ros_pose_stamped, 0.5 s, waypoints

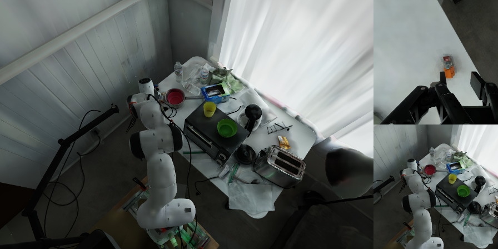R 345 540 73, -11 -14 -98, -87 50 3, 41. Camera 40 -86 1268, 32 32 -89, 70 -72 0
pose: {position: {x: 0.3455, y: 0.5401, z: 0.0726}, orientation: {x: 0.500, y: -0.861, z: 0.033, w: 0.085}}
gripper: {position: 0.0408}

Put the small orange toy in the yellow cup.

pose: {position: {x: 0.3473, y: 0.5362, z: 0.0165}, orientation: {x: 0.589, y: -0.800, z: -0.003, w: 0.113}}
gripper: {position: 0.0410}
